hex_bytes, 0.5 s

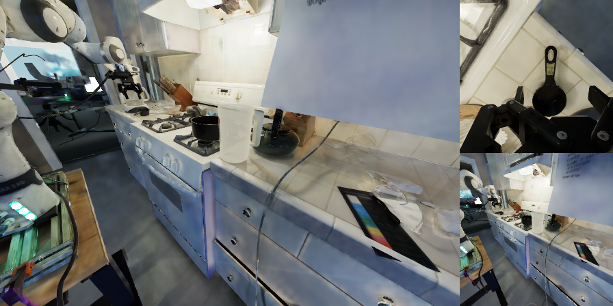R -675 176 1094, 2 99 11, -100 2 2, 87. Camera 312, 1 48 88, 100 -2 0

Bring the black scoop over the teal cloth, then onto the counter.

7FD800816800800800000
